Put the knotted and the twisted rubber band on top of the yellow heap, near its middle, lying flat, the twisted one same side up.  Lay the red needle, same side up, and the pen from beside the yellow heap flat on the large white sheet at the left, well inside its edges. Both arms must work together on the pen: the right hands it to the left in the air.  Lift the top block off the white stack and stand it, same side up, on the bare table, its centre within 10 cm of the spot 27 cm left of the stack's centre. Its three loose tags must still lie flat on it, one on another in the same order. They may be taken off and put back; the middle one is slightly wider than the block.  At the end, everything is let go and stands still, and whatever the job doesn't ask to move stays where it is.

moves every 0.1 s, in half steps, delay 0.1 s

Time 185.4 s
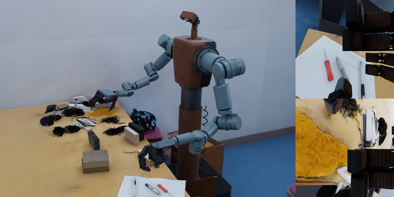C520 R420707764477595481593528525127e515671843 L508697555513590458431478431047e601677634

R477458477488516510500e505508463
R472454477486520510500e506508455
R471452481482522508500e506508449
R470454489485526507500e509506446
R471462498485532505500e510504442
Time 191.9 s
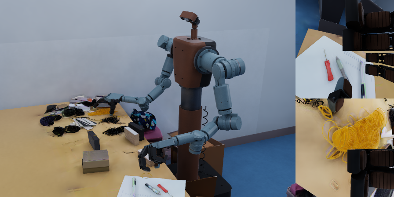C520 R429718779489599494573504432128e537672802 L508697555513590458431478431047e601677634

R522500514
R522502514
R517502512
R510502508
R508500507
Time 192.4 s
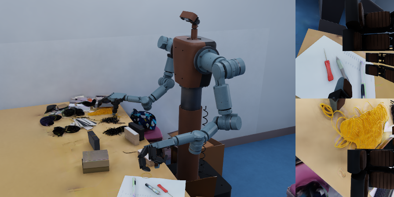C520 R434718782489599494573504432128e542673805 L508697555513590458431478431047e601677634

R512500509
R514502509
R514502509
R512502509
R510502508
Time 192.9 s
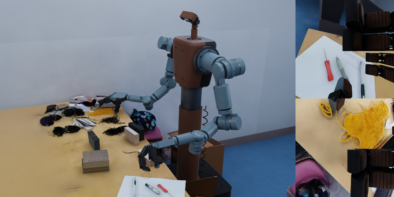C520 R437718784489599494573504432128e546674807 L508697555513590458431478431047e601677634

R508500507
R509500505
R507502505
R505502504
R507500505
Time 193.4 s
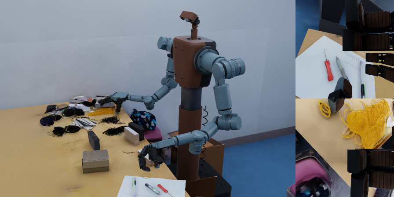C520 R439718785489599494573504432128e548674808 L508697555513590458431478431047e601677634

R507500505
R505502504
R503502503
R503500503
R505500504
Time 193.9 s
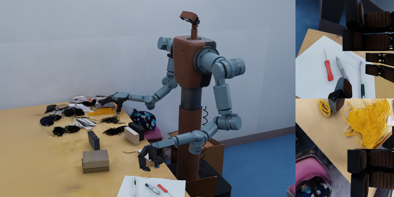C520 R440718786489599494573504432128e550674809 L508697555513590458431478431047e601677634

R506502502
R504502501
R503500503
R505500504
R505500504
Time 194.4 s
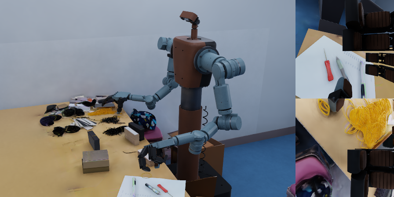C520 R441718787489599494573504432128e551674809 L508697555513590458431478431047e601677634

R503502503
R504502501
hold
hold
hold
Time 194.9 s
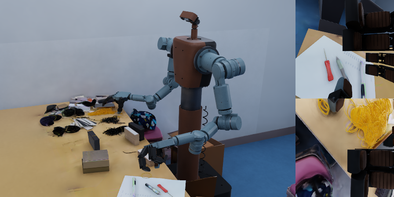C520 R442718788489599494573504432127e551674810 L508697555513590458431478431047e601677634

R499500502
R500500500
R500500500
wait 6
R497498497
R493496495
R494496494
R494496494
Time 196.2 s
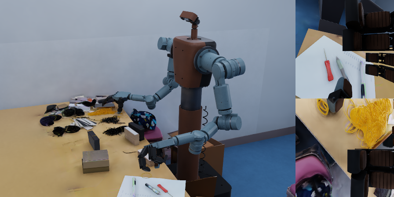C520 R441718787490599495573504432128e551674809 L508697555513590458431478431047e601677634

R494496494
R495494496
R495496496
R495498496
R498498495
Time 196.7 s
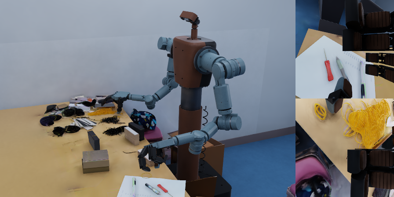C520 R440717785490599495574504432128e550674808 L508697555513590458431478431047e601677634

R501498496
R501500496
R501500496
R502500494
R502500494
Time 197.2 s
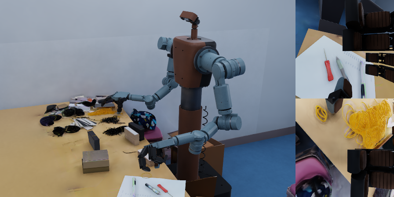C520 R440718785490599495573504432128e550674808 L508697555513590458431478431047e601677634

R501500496
R501500496
R502500494
R502500494
R501500496
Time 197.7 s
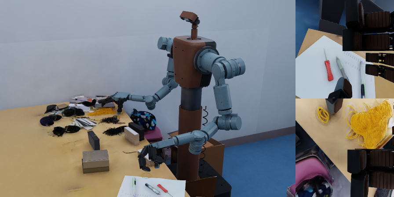C520 R441718784491599495573504432128e550674807 L508697555513590458431478431047e601677634

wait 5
R501500498
R501502498
R500506500
R500506500
R500500500
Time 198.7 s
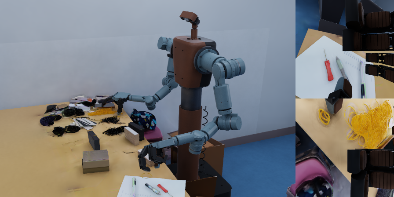C520 R441718783490599494573503432127e549674807 L508697555513590458431478431047e601677634

hold
hold
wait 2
R505502504
R512502509
R514502509
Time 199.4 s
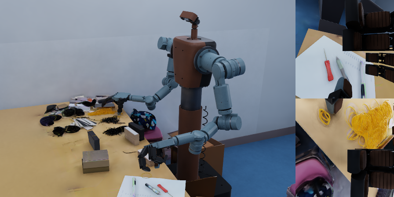C520 R442718784490599494573503432128e550674807 L508697555513590458431478431047e601677634

R512502509
R510502508
R510504508
R508502507
R506500506
